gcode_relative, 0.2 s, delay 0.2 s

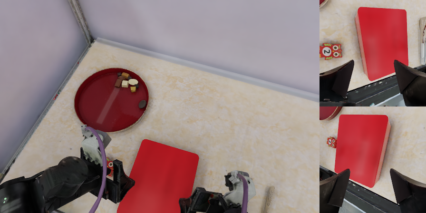R 207 -85 163, 59 45 -67, 22 -89 -40, 89. L 201 140 161, 65 -39 -66, -11 -90 42, 88. Camera 152 1 750, 43 15 -89, 33 -94 0

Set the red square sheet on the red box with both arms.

T1 G91 G1 X0.0 Y0.3 Z-0.3 A0.0 B0.0 C0.0 S89.2
T2 G91 G1 X0.0 Y0.0 Z0.0 A0.0 B0.0 C0.0 S88.9
